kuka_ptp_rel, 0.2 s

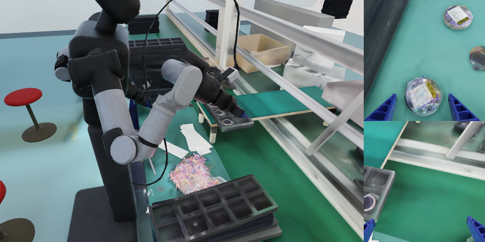R joints -19 -47 -27 -133 -59 91 -82, 441 -313 346, 79 22 -57, 28 -96 2, 103. L joints 54 11 -4 -131 5 24 81, 183 312 26, 72 13 -68, 18 -98 0, 59. Camera 94 -951 787, 18 80 -58, 97 -22 0

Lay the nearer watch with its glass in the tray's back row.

L: PTP_REL {A1 -1.25, A2 0.08, A3 0.09, A4 1.11, A5 -0.34, A6 0.06, A7 -0.49}
L: GRIP(58.7)
